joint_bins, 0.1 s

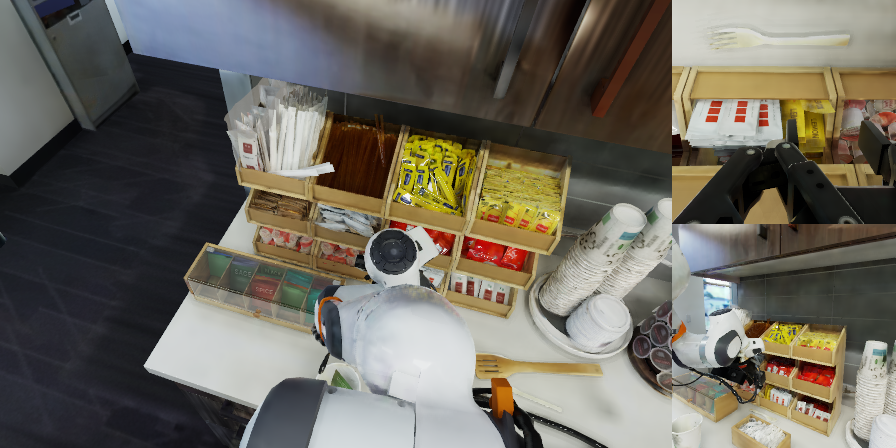R joints -3 20 9 -125 -19 174 17, 671 92 135, 47 7 -88, -8 100 3, 50. Camera 128 22 947, 60 22 -77, 35 -94 1

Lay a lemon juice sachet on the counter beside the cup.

132 135 124 133 128 130 129 143
